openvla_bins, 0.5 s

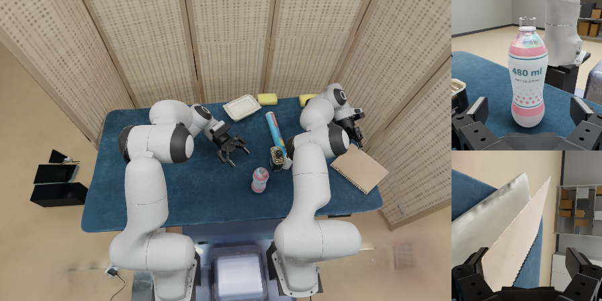R 633 -9 1243, 31 95 -9, 8 -12 -99, 77. L 70 40 1160, 68 72 -14, -72 61 -33, 85. Camera 1159, -3 -51 -86

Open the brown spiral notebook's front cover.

101 123 101 168 192 120 141 128 128 128 128 128 128 255
